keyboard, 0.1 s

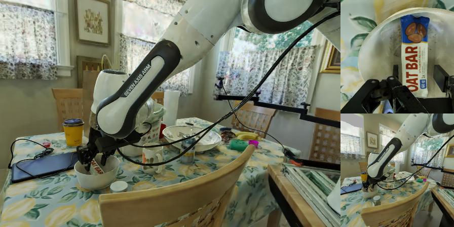R -239 328 579, -24 95 19, -64 0 -77, 54. Camera 384, 2 21 98, 100 -7 0

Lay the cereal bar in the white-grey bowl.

> d4 r20 s4 k1 l1 z3
